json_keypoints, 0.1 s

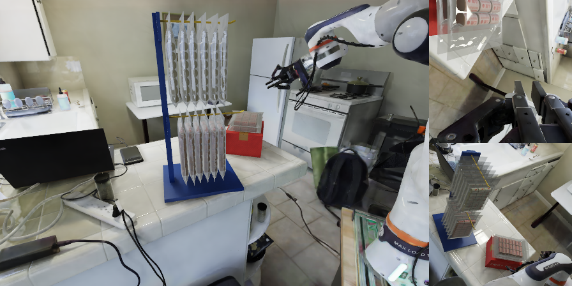R 569 -406 292, 84 15 -53, 49 24 84, 16. Camera 264 652 466, 46 -78 -42, -86 -51 0
{"arm": {"points": [468.1, -423.7, 355.1, 559.9, -410.2, 277.0, 577.2, -401.9, 306.9]}}

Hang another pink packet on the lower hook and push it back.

{"arm": {"points": [454.1, -428.5, 296.3, 553.6, -401.9, 232.1, 566.9, -396.2, 265.4]}}
